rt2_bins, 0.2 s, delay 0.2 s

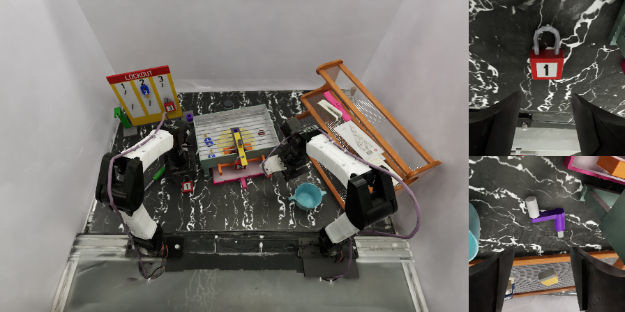R 286 -193 100, 10 18 -98, 86 48 17, 67. L 238 215 65, -4 -1 -100, 22 -98 1, 60. Camera -192 2 962, 51 2 -86, 1 -100 -2

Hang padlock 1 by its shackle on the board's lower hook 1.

0 130 128 122 125 129 131 65 128 128 128 128 128 128 87
